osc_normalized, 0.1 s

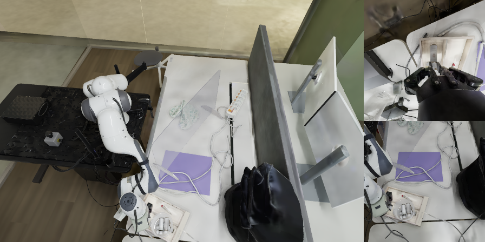R 636 339 69, 1 8 -100, -94 35 2, 21. Camera 823 548 1266, -58 -6 -81, -11 99 0

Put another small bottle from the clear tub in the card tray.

[-0.005, -0.003, -0.020, 0.000, 0.000, 0.000, 1.00]
